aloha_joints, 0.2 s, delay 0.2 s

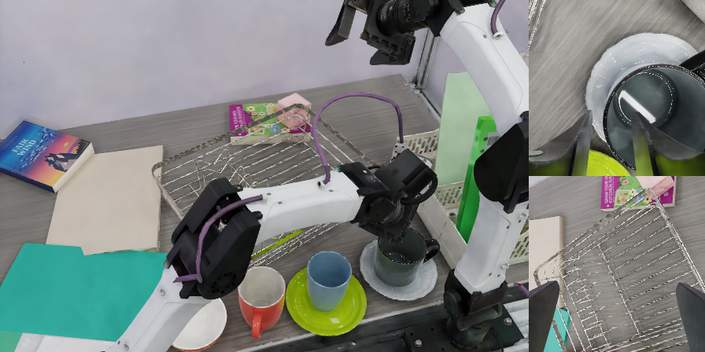R joints 7 96 116 -57 -6 30, 424 -216 363, 77 21 -60, -12 -88 -46, 93. L joints -74 131 114 -36 -17 -21, 193 -226 107, 44 -48 -76, -74 -68 0, 30. Camera -348 148 890, 67 -17 -72, -24 -97 0
[-1.293, 2.285, 1.996, -0.627, -0.294, -0.360, 0.32, 0.117, 1.675, 2.023, -0.995, -0.110, 0.532, 1.00]

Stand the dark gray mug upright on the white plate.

[-1.289, 2.131, 1.914, -0.685, -0.299, -0.363, 0.32, 0.117, 1.675, 2.023, -0.995, -0.110, 0.532, 1.00]
